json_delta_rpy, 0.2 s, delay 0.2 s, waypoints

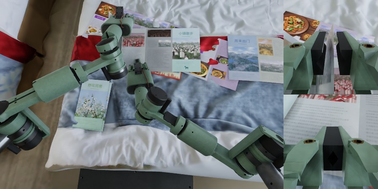R 653 13 20, 80 17 -57, 20 -98 0, 0. L 811 71 121, 79 2 -62, 3 -100 0, 13. Camera 302 -70 734, 27 7 -96, 7 -100 -6

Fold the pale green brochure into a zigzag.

{"right": {"position": {"x": 0.1, "y": 0.0, "z": 0.7}, "rotation": {"roll": 0.0, "pitch": -0.2, "yaw": 0.0}}, "left": {"position": {"x": -0.3, "y": -0.1, "z": 53.4}, "rotation": {"roll": 0.2, "pitch": 0.0, "yaw": -0.3}, "grip": 0.69}}
